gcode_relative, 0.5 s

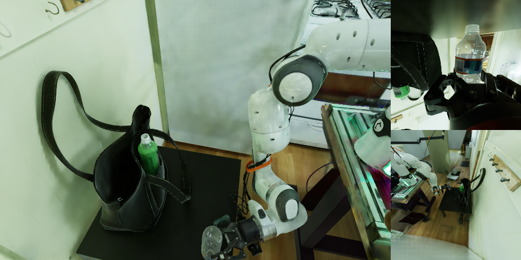R 460 284 106, 86 51 -2, -51 86 -3, 62. Camera 450 540 869, 15 -70 -70, -98 -21 0

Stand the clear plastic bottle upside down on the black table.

G91 G1 X0.1 Y-2.2 Z5.0 A-1.0 B-0.4 C0.0 S21.7
